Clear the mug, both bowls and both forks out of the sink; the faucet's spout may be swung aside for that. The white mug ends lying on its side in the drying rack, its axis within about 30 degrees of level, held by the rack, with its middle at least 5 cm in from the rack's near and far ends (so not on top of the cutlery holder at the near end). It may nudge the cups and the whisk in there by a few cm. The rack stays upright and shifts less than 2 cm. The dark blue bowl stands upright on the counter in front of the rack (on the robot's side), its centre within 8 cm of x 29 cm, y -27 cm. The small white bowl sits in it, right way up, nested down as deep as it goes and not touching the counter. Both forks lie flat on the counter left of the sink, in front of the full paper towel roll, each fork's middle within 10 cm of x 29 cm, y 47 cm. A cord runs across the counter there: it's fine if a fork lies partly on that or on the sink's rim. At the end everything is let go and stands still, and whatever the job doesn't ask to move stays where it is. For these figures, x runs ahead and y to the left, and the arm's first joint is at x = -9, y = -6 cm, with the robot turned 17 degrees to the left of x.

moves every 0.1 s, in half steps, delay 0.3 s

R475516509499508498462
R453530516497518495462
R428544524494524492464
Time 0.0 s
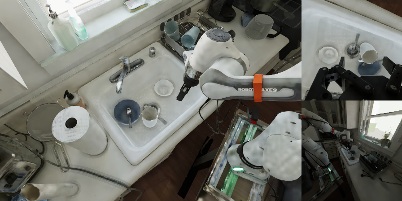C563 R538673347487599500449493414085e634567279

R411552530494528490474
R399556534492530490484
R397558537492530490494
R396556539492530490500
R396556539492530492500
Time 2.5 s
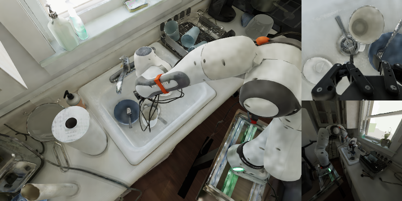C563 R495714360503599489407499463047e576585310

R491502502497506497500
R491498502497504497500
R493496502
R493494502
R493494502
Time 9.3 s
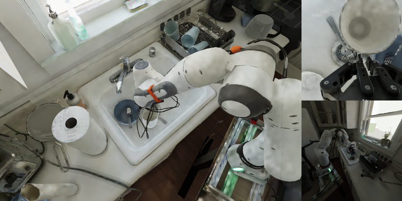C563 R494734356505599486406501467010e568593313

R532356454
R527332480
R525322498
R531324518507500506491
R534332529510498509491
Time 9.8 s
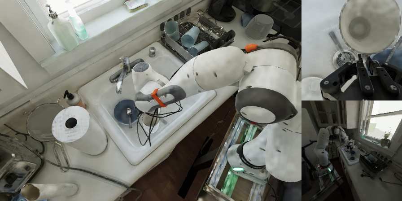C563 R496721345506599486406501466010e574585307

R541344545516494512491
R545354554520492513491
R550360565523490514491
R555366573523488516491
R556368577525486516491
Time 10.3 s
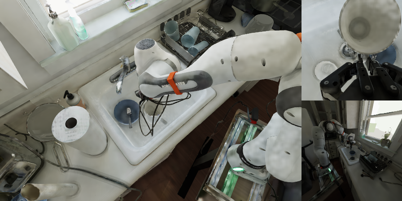C563 R500688351503600493406500465010e592573300

R557368579525486516491
R555368581525484516491
R553368580525484516491
R552370582523484516491
R551372586525484516491
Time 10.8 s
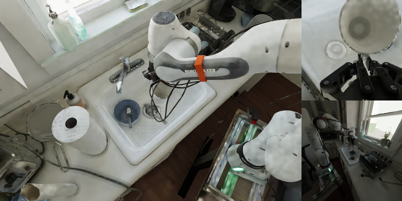C563 R507666365496600506408498462010e605568295

R552376591525484514491
R550376598527484515491
R549378606529482515491
R545380614531482518491
R539394610531482518491
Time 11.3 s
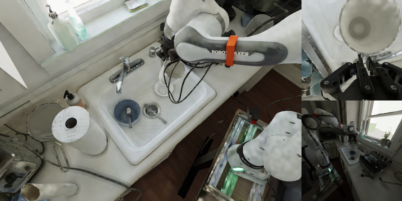C563 R518645380487597519410496456010e617566291

R535408603529484515491
R529420595528486513491
R525428592528486513491
R523432592528486513491
R527434595528486513491
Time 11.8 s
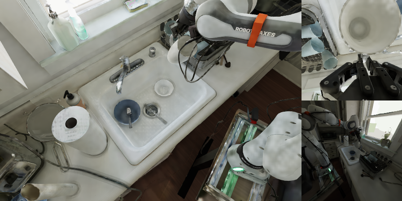C563 R529627399476592532414495450010e624566289

R529436595527486515491
R528438597527486515491
R528440597525486514491
R530444600524486512491
R529446604524488512491
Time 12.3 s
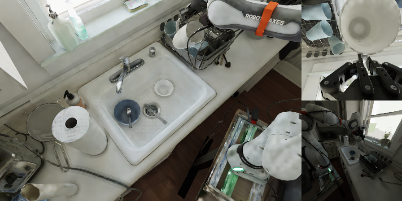C563 R536620412470587540416497445010e626566289

R530448608524490510491
R529450610526490510491
R531452612526490510491
R535454611528490511491
R537456612529490509491
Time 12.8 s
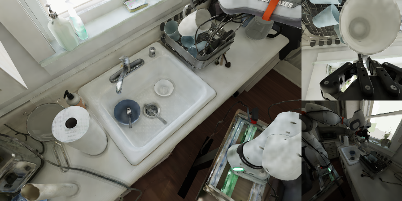C563 R545614426462581545419496441010e626566292

R542458609527492507491
R544460607524494504491
R549466606520496503491
R553470605516498500491
R556482600515498497491
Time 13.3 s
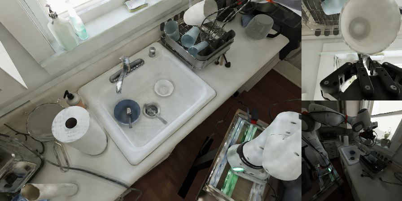C563 R556611442454574550423496437010e622567297

R563488597513498497491
R566500594511498496491
R568508592511500496491
R567520588512502495491
R566528586512502493491
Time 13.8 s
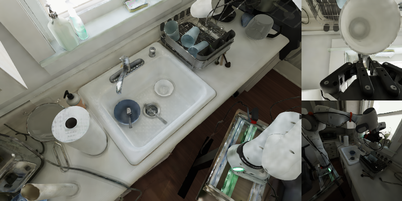C563 R567612455452571552423496436010e616569304

R561540578512502493491
R558546574514504493491
R554548566514504493491
R550542559514504493491
R543532553514504493491
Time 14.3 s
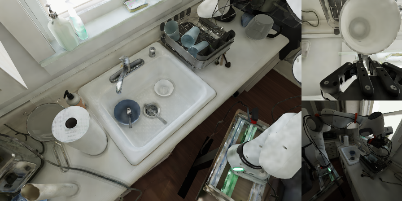C563 R578621464454571553422497437010e611572311

R532514547514504493491
R529508542515504495491
R525502541515504495491
R526502539515504497491
R526504537513504497491
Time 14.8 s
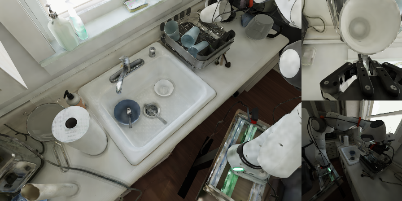C563 R584631469457572554422499438010e608574316

R527502535513504497491
R525502535513504497491
R525500535515504497491
R523500534515504495491
R521498532514504495491
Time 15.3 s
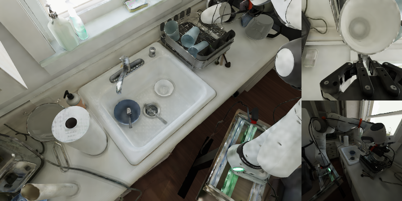C563 R586634470457572555421500438010e607575318

R518494527513502497491
R517490525513502497491
R517486525513502497491
R517486525513502497491
R515486524513502499491
